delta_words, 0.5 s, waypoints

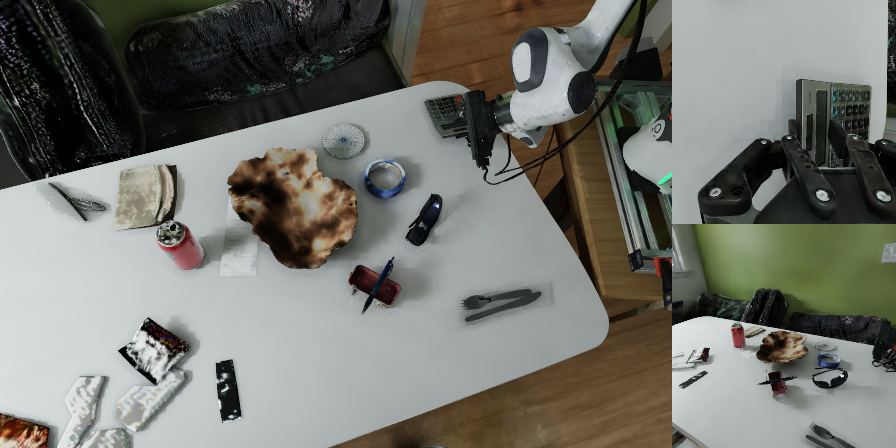R 303 852 703, -36 82 44, -18 -52 83, 37. Camera 881, 0 89 46, 100 0 0

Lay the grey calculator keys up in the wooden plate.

R left 1 down 1 near 1 tipaway 0 close 37
